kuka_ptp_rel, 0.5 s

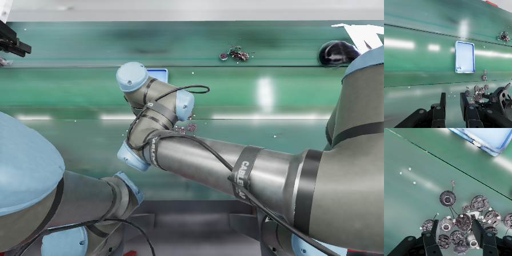R joints -25 -110 -102 -58 92 34, 364 147 96, 0 0 -100, 50 -87 0, 58. L joints -43 -88 -87 -103 65 46, 480 470 381, 24 -39 -89, 0 -91 41, 26. Camera 76 1 759, 40 0 -91, 0 -100 0

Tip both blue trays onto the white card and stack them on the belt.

R: PTP_REL {A1 1.10, A2 15.52, A3 -7.80, A4 -7.72, A5 0.01, A6 1.10}
R: GRIP(57.9)
L: GRIP(25.8)
